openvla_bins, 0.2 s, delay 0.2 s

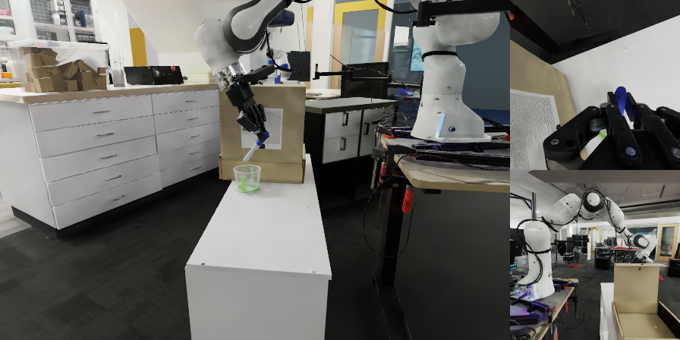R 25 -103 933, 49 85 22, -42 44 -79, 17. Camera 388, 0 -95 -31

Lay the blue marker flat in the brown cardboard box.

128 128 128 128 127 128 0
